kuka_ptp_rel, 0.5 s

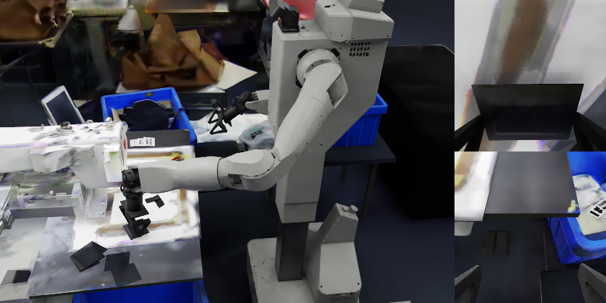R joints 38 -4 -3 136 -5 -46 0, 370 -242 423, 80 1 -61, 1 -100 0, 89. L joints 66 51 -82 -71 -33 -39 65, 686 377 403, 9 6 -99, -42 91 2, 81. Torso joints -162. Base. Head -8 55. Camera 481 1591 1540, -8 -82 -56, -99 10 0

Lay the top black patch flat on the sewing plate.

L: PTP_REL {A1 -0.40, A2 2.34, A3 -0.23, A4 -9.48, A5 -0.48, A6 1.01, A7 0.56}
L: GRIP(74.1)
